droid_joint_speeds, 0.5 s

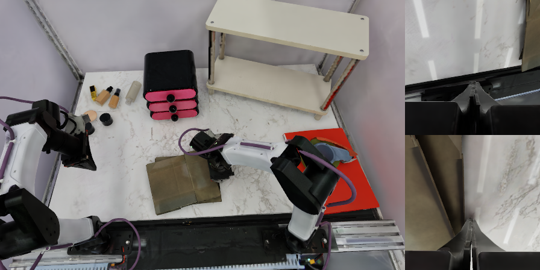R joints 48 105 62 -42 11 40, 210 -82 16, 21 -4 -98, 13 -99 7, 0. L joints 17 79 67 -75 17 9, 206 323 153, 13 -27 -95, 11 -95 29, 0. Camera -101 -35 858, 51 2 -86, 0 -100 -2

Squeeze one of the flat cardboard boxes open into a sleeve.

[0.18, 0.31, 0.44, -0.18, -0.01, 0.16, 1.00, 0.01, -0.07, -0.28, 0.26, 0.00, -0.03, 1.00]
